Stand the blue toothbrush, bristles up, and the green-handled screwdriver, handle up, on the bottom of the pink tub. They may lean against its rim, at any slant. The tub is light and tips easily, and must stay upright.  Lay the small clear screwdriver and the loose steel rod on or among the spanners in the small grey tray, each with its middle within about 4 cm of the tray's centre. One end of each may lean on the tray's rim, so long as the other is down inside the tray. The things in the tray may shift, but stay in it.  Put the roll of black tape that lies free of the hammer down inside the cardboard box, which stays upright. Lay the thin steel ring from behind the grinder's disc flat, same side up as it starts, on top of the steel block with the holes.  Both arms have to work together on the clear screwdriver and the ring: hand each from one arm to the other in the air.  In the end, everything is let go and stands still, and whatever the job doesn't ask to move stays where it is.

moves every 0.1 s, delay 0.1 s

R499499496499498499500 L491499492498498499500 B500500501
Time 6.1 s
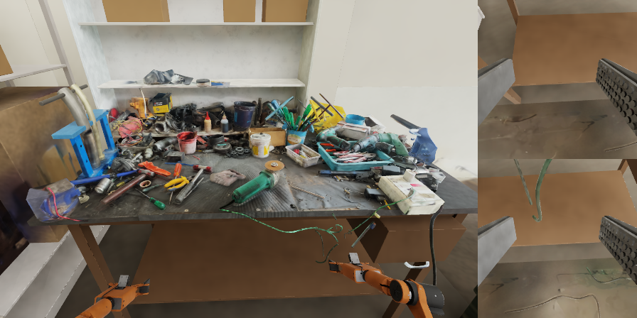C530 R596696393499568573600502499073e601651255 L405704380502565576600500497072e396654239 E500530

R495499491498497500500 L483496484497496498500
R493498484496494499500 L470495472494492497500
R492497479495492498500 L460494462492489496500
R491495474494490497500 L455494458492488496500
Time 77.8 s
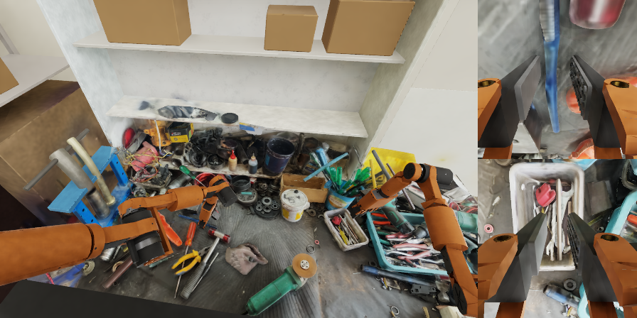C544 R619698376495598520597500523020e621627283 L463729384476597508465499407029e445611320 E508544

L500500500
L500500500
L498501499
hold
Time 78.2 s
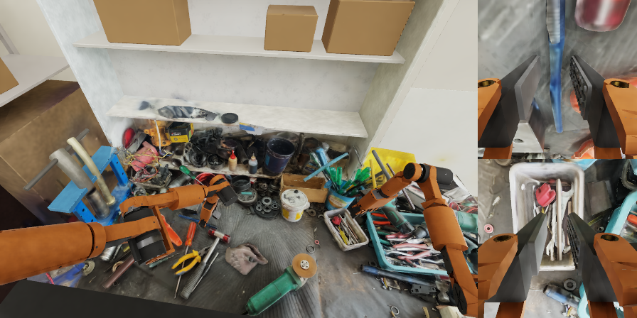C544 R619698376495598520597500523020e621627283 L463729384476597509464500407029e446610321 E508544

hold
Le505495501
Le505495501
hold
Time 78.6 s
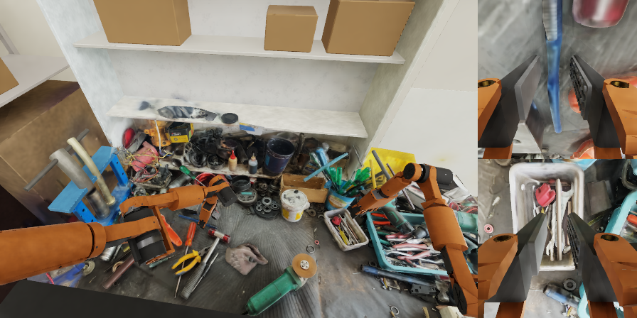C544 R619698376495598520597500523020e621627283 L463729384476597509464500407029e446610321 E508544

hold
hold
hold
hold
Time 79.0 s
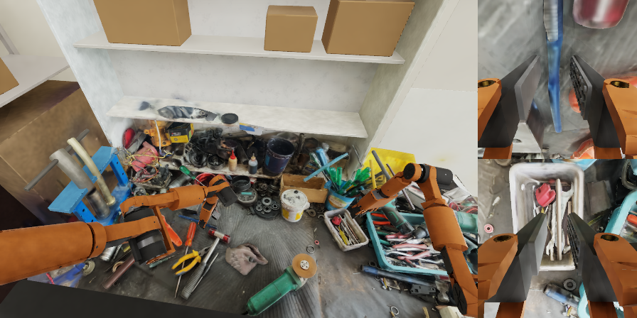C544 R614698380495598520597500523020e616627286 L458729388476597509464500407029e441609324 E508544

hold
hold
L500499500500500500490e508492501
L500499500500500501490e509491501
L501499500500500501475
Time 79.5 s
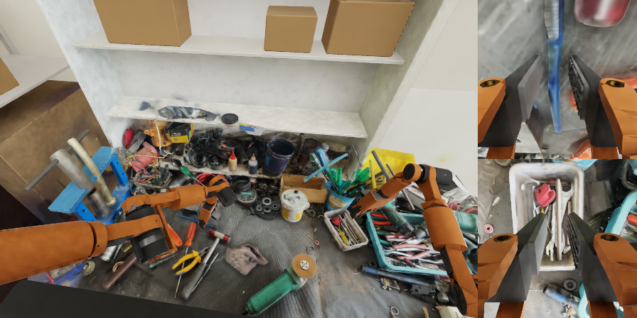C544 R614698380495598520597500523020e616627286 L458729388476597509464500407022e442608325 E508544

L500500500500500500482
L500500500500500500490e499502500
L500500501500500500490e499502500
L500500500500500500489
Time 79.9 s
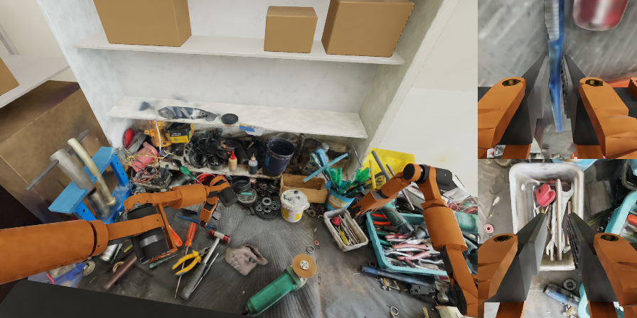C544 R614698380495598520597500523020e616627286 L458729388476597509464500407012e442608325 E508544

L500489500
L500477500
L495462503501497498490
L498449507502495496490
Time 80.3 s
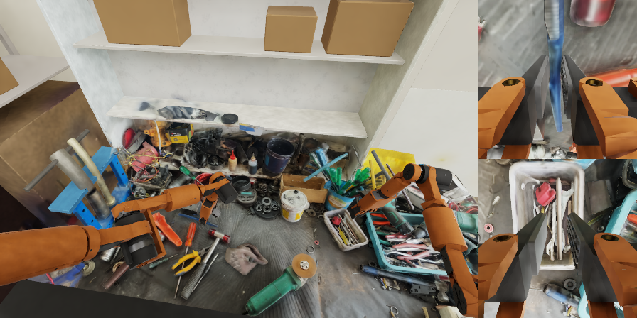C544 R614698380495598520597500523020e616627286 L459722387477597509464500407012e432614324 E508544

L501449520505489487490
L505452531508482479490
L504454536509479476490
L506454537510479475490
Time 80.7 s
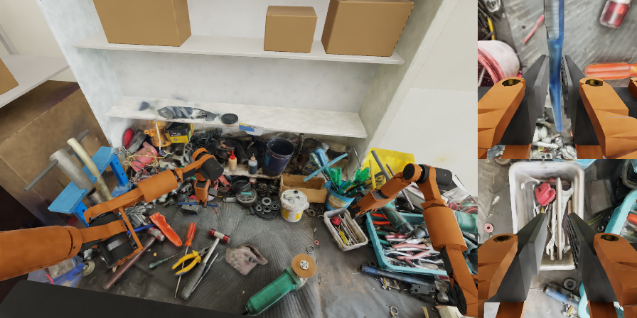C544 R614698380495598520597500523020e616627286 L461701398497599515485514402012e416618325 E508544

L505454537510479475490
L505454537510479474490
L503459536510479474490
L500464534510479475490
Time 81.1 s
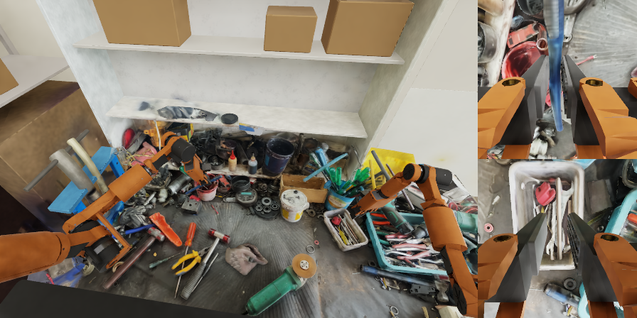C544 R614698380495598520597500523020e616627286 L465682413526591533524527407012e406623320 E508544

L498473531510478475490
L495479529510478475490
L493484527510479475490
L492486527510479475490
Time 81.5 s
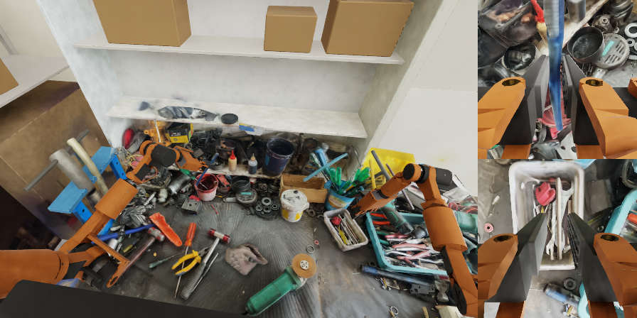C544 R614698380495598520597500523020e616627286 L465671427543570556562522425012e405633309 E508544

L493490525509480477490
L493493523508482479490
L495510515505488487490
L496525508502494495490
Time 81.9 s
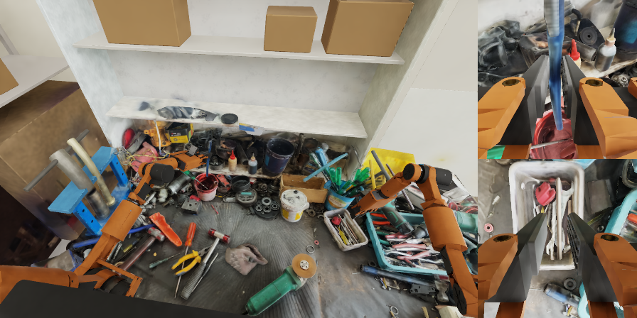C544 R614698380495598520597500523020e616627286 L464668437545547576584506447012e412639299 E508544

L497534504e492502499
L498539503e487500503
L497539503
L497537503
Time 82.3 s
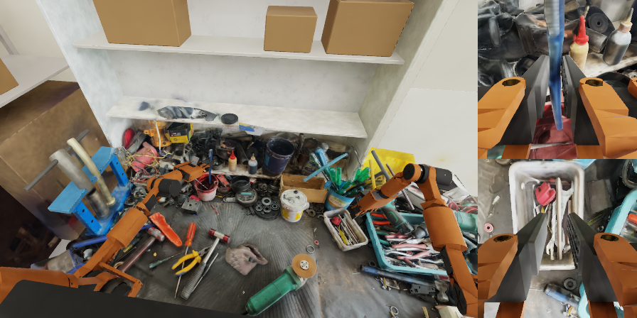C544 R614698380495598520597500523020e616627286 L464684439543546578587503450012e412640298 E508544

L497526503
L497516503
L497505502
L497500501
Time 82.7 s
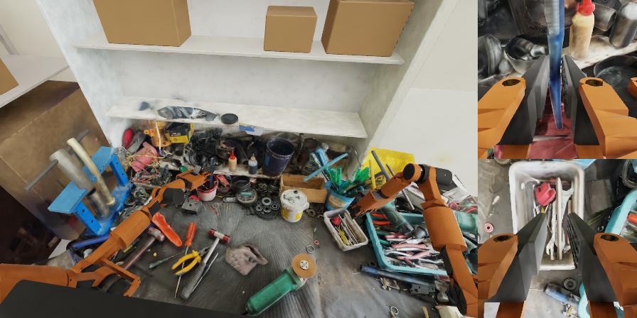C544 R614698380495598520597500523020e616627286 L464695439543546578587503450012e411639301 E508544

L497499501
L497498501
L497498501
L497498501
L498499501
hold
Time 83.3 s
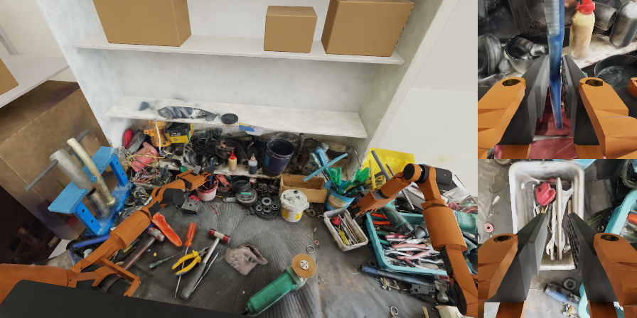C544 R614698380495598520597500523020e616627286 L464695439543546578587503450012e411639301 E508544

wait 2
L499502500
L499504500
L500505501
L501504501
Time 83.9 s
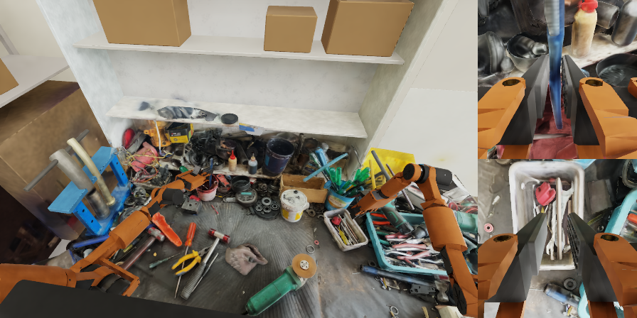C544 R614698380495598520597500523020e616627286 L464696439543546578587504450012e410638301 E508544

L500503500501500499490
L499504500
L499505501
L500504501
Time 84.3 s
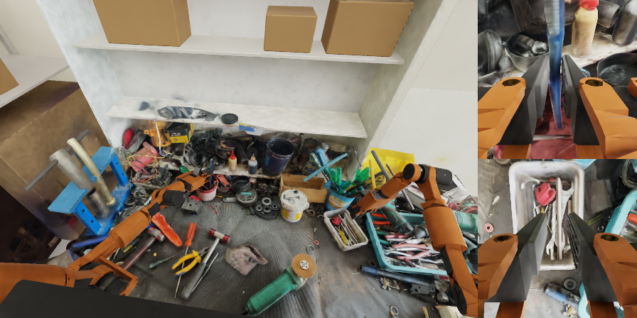C544 R614698380495598520597500523020e616627286 L464697440543545578587503450012e409638302 E508544

L500503500
L500503500
L500503500
L500504500
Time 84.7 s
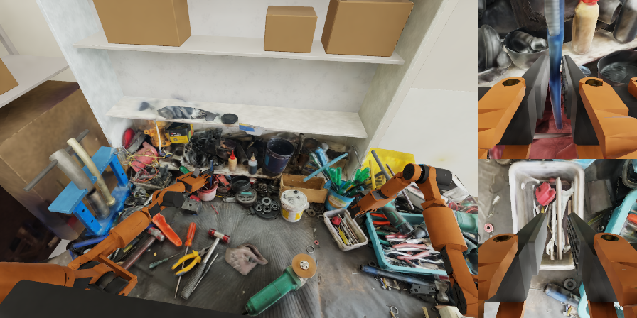C544 R614698380495598520597500523020e616627286 L464699440543545578587503450012e409638303 E508544

L500504500
L500500500
L500500500
hold
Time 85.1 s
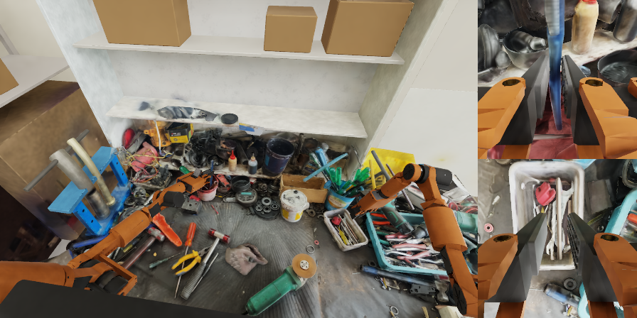C544 R614698380495598520597500523020e616627286 L464699440543544578587503450012e409637303 E508544

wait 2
L500500500500500500517
L500501500500500500517
L500501500500500500516
L500500500500500500505
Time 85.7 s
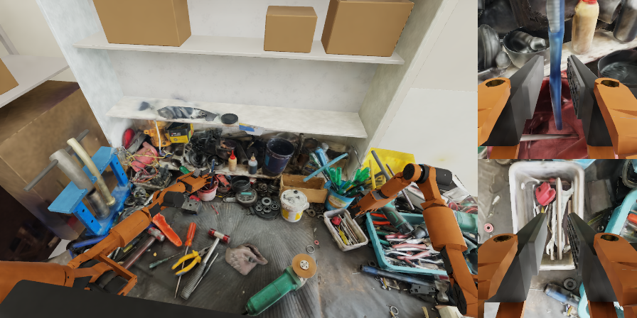C544 R614698380495598520597500523020e616627286 L464699440543545578587503450025e409637303 E508544

hold
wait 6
L495496491
L490491481
L481487465499500501500
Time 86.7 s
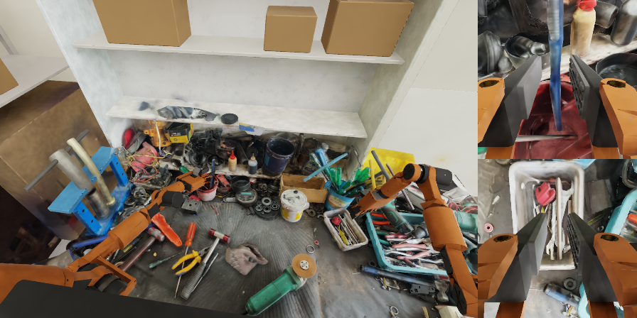C544 R614698380495598520597500523020e616627286 L463696438544544579586504450027e408639299 E508544

L475482455498501502500
L471494447492505507500
L470503444488508512500
L468508444485510516500
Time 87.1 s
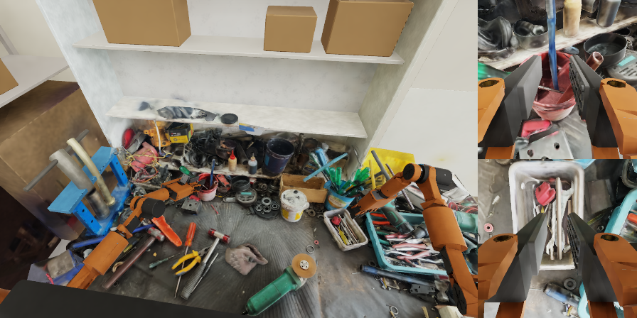C544 R614698380495598520597500523020e616627286 L453692418544553573584506445027e399647283 E508544

L469511444483511518500
L468512444483512518500
L469511444483512518500e461488509
L469511444483511518500
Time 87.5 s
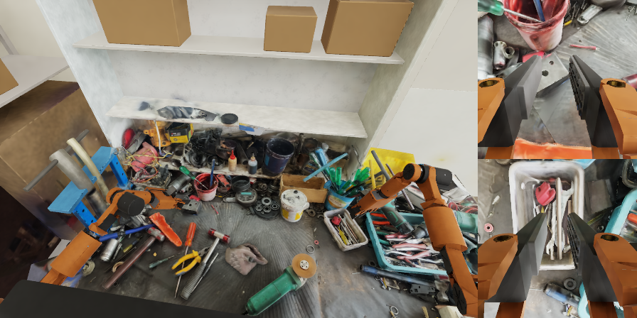C544 R614698380495598520597500523020e616627286 L440696394537579549571510430027e384645282 E508544

L469510445484512518500
L469510444483512518500
L468510444483511518500
L470512447484511517500
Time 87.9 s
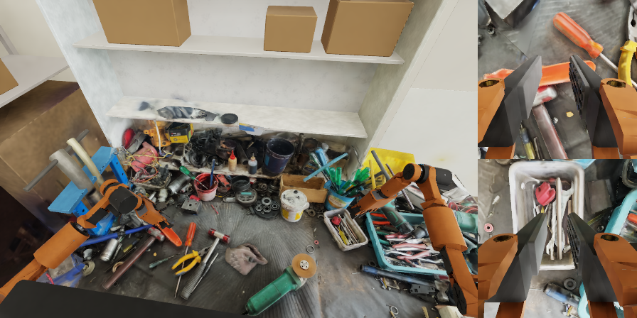C544 R614698380495598520597500523020e616627286 L427701369519596521556507417027e373640286 E508544

L471515449485511516500
L476527458489507511500
L481538465493504507500
L487542473497502503500
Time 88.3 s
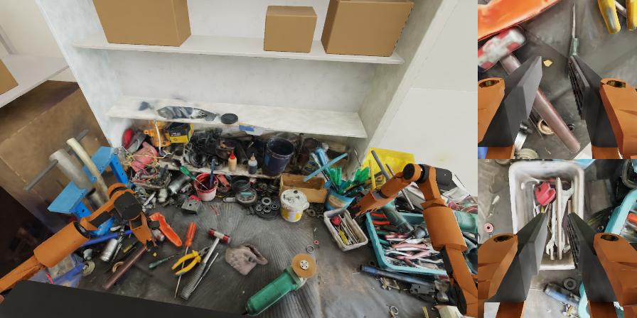C544 R613698380495598520597500523020e616627286 L416709351502600502544500410027e370638288 E508544

L491541482
L493530488
L496518492
L498508497
